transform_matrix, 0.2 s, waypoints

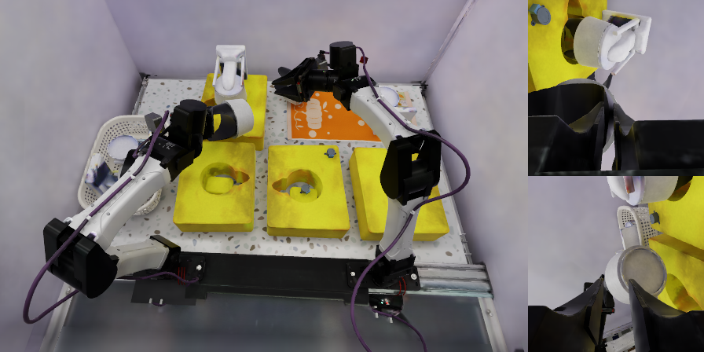R 464 8 264, 39 85 -35, -22 -28 -93, 28. L 367 199 260, 88 17 -44, 44 5 90, 9. Camera -165 18 893, 47 3 -88, 4 -100 -1
right matrix: 0.891 -0.223 0.394 0.464 -0.446 -0.277 0.851 0.008 -0.081 -0.934 -0.347 0.264; gripper: 0.028
left matrix: -0.174 0.437 0.883 0.367 0.984 0.055 0.167 0.199 0.025 0.898 -0.439 0.260; gripper: 0.009

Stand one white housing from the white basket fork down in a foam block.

right matrix: 0.897 -0.249 0.366 0.455 -0.426 -0.258 0.867 0.013 -0.122 -0.933 -0.338 0.280; gripper: 0.027
left matrix: -0.141 0.317 0.938 0.374 0.980 0.179 0.087 0.173 -0.140 0.931 -0.336 0.285; gripper: 0.000
